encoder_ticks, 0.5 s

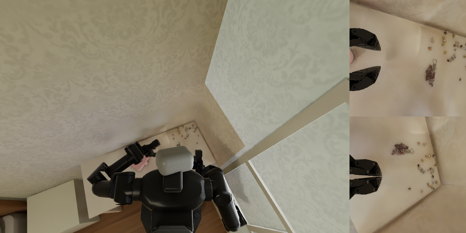R joints 33 -23 7 -147 -45 60 -39, 289 -179 81, 61 4 -79, 6 -100 0, 0. L joints -11 48 -38 -132 19 72 -20, 343 132 51, 28 -36 -89, -87 -48 -7, 37. Camera -84 9 1430, 48 -2 -88, 0 -100 2
2428,1791,2125,380,1535,2729,1599,0,1925,2593,1617,547,2265,2871,1825,37

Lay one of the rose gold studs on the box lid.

2428,1791,2125,380,1535,2729,1599,0,1971,2399,1692,582,2254,2940,1961,32
